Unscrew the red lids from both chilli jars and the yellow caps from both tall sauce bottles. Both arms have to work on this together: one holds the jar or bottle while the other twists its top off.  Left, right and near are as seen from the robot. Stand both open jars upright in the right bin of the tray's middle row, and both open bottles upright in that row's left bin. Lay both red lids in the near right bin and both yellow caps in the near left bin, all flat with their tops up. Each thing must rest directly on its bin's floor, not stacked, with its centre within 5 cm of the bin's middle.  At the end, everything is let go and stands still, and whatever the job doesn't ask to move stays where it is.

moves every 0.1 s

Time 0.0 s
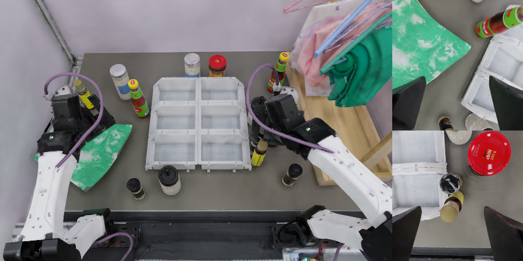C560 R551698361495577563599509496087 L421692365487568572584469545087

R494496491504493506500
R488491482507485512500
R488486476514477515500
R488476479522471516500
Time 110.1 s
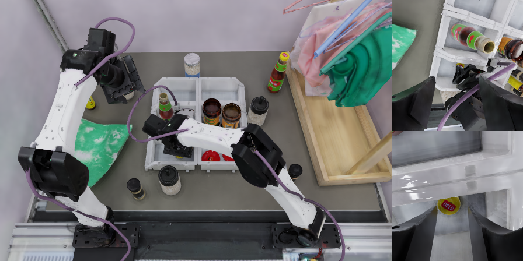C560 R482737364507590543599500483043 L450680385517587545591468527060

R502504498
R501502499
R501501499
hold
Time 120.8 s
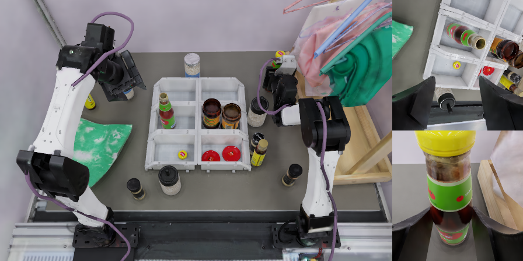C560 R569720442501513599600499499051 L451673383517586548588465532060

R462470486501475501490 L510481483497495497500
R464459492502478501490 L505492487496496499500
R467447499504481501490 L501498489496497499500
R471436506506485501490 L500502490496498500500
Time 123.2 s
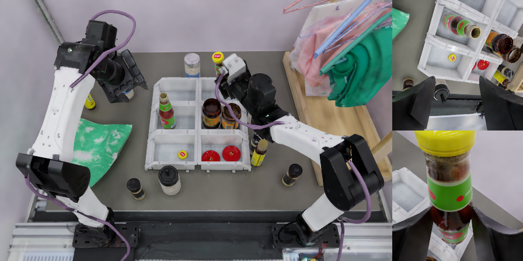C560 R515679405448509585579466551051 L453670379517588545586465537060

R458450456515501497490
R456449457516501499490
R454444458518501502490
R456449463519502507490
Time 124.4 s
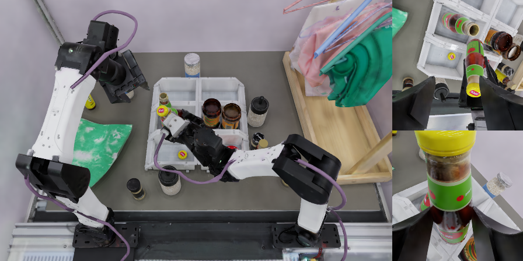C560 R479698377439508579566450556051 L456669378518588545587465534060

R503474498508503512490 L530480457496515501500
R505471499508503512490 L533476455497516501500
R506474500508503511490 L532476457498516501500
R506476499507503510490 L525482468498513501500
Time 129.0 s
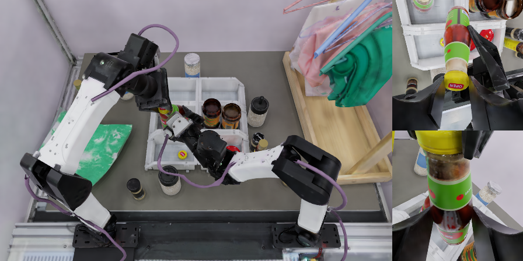C560 R480691377441495580572453551051 L475671367528587540596471497031

L499502501500500500469
L499502500499500500469
L500501500499500500470
L499501500497494497490
L498501500495488494490
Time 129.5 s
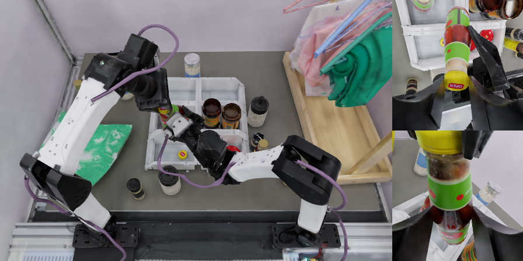C560 R480691377441496580572453551051 L475672367528587540596471497031

L498501500492478490490
L498501499488469485490
L498500499485460480490
L498500499483453477490
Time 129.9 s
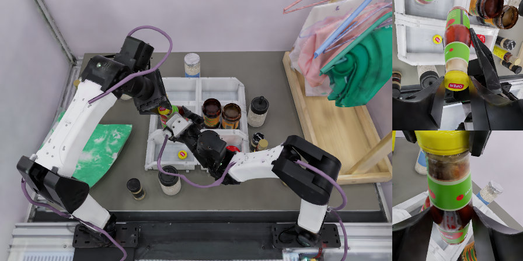C560 R480692376440497580571452551051 L474672367528587540589461522031

R501498501 L498499498482448475490
R501498501 L498498498481446474490
R501498501 L498498497480446473490
R502498502 L499499497480446473490
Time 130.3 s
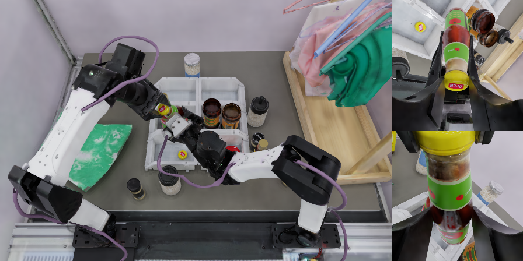C560 R480692376440496580571452552051 L474673366528586542559450564031

R502498502 L499499497481449475490
R502499502 L499499497481453477490
R502499502 L499499497483460480490
R502500502 L499500497485466483490
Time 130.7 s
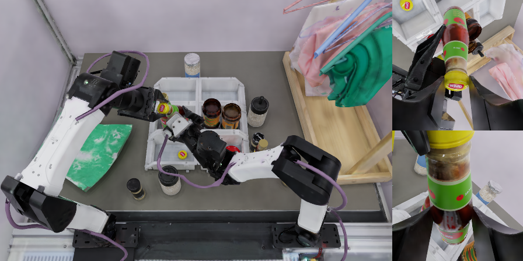C560 R480691376441496581572453551051 L474671366529586543517452586031

L495497492488476489490
L491493486489485495490
L491489488492491497490
R497499499 L492484491495494498490
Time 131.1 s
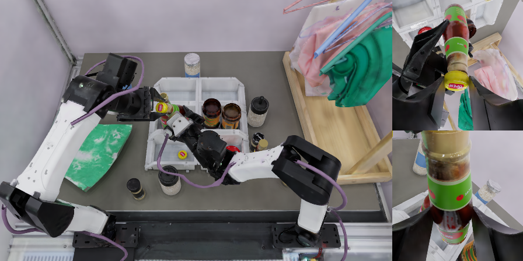C560 R480691377442496581573453550051 L473669364529586542502455589031

R498500499 L494487492496496499490
R498501499 L496492494497496499490
R497500498 L496497495496497500490
R498500498 L497499496496497500490
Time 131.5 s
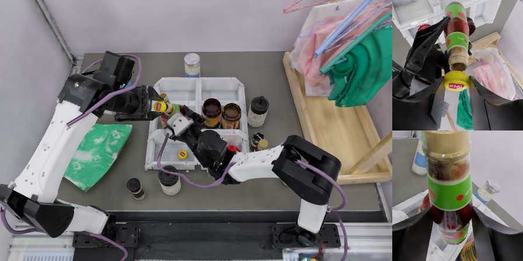C560 R481691377442496581573453550051 L472667363529586542501456590031

R498501499 L497499497496497500490
R498501499 L498498498497497499490
R498500499 L498498499498498499490
R498501499
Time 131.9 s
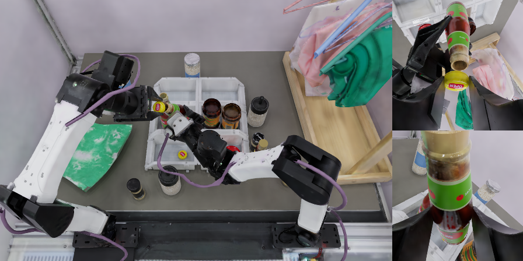C560 R481691377442496581573453550051 L472666362529586542499457590031

R498500499 L499502500
R498501499
R498501499
hold
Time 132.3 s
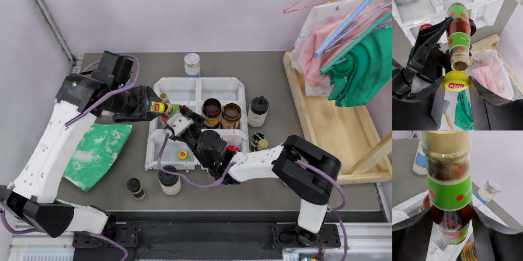C560 R480691377441496581573453550051 L471666362529587541498458591031

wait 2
R501503500489502501490 L494498502498502501490
R502505501478503502490 L488495504496503502490
R501501504469505508490 L484500507494502504490
R500490508465507514490 L484510506493501507490
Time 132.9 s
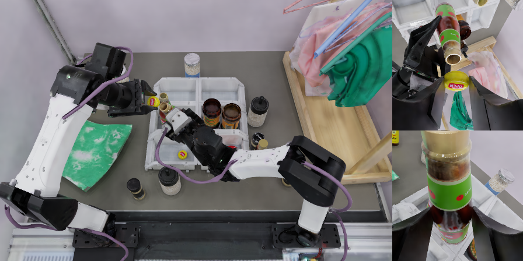C560 R479694376441509581573464557051 L468664365527587540496459591031

R503490522468509518490 L489535498486502511490
R507500533471509518490 L493552494482502515490
R513508537479509513490 L495567491478502518490
R515512535485508507490 L495578488476503520490
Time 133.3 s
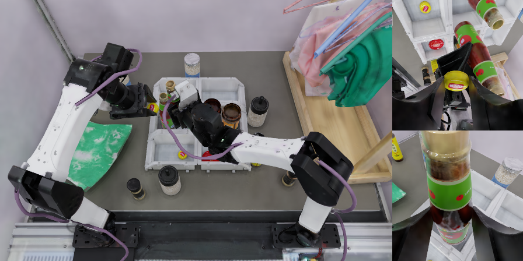C560 R481689386446517582582490556051 L466676366518595525500474597031

R508513521490505503490 L495575485476503519490
R500511509493502501490 L495566485478503518490
R496506502495501501490 L495548487483502514490
R496502502497501501490 L496535488487502511490
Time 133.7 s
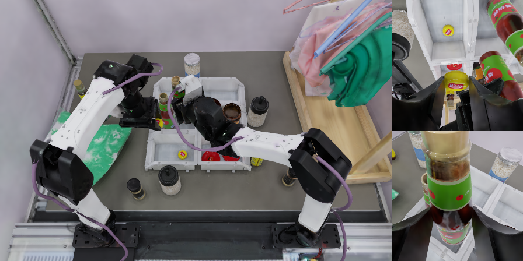C560 R483692389447521582583495555051 L467693365507600507505493600031

R497500503 L496522488491501508490
R498500503 L495514488494501506490
R500501502 L494511488495501505490
R501502501 L494511488495501505490
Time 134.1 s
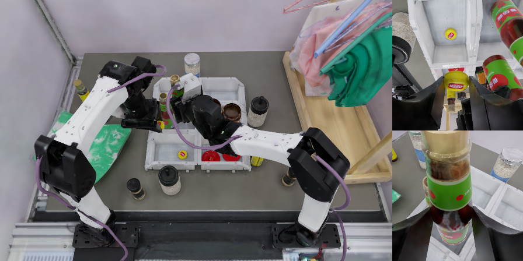C560 R482692389447522582584496555051 L467695364505600504505495600031

R502502501 L494510488495501505490
R501501501 L494510489495501505490
L495508490496501505490
R501499501 L497505492497501503490
